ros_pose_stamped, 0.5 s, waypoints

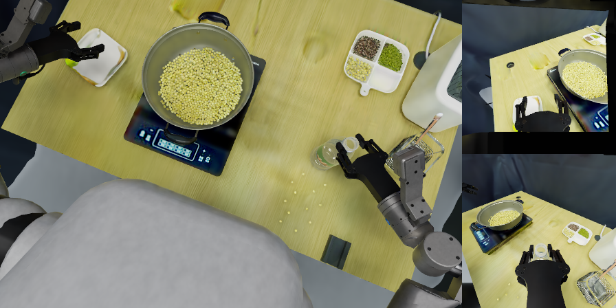R 344 -197 217, 64 64 -43, 70 -71 0, 38. L 366 438 199, 76 -29 -58, -36 -93 -2, 72. Camera 133 -8 887, 14 6 -99, 37 -93 0
right_pose: {position: {x: 0.3440, y: -0.1969, z: 0.2172}, orientation: {x: -0.781, y: -0.321, z: -0.496, w: 0.204}}
right_gripper: {position: 0.0383}
left_pose: {position: {x: 0.3662, y: 0.4383, z: 0.1987}, orientation: {x: 0.871, y: -0.168, z: 0.454, w: 0.078}}
left_gripper: {position: 0.0724}

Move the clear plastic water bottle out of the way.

right_pose: {position: {x: 0.3444, y: -0.1969, z: 0.2173}, orientation: {x: -0.781, y: -0.321, z: -0.496, w: 0.203}}
right_gripper: {position: 0.0254}
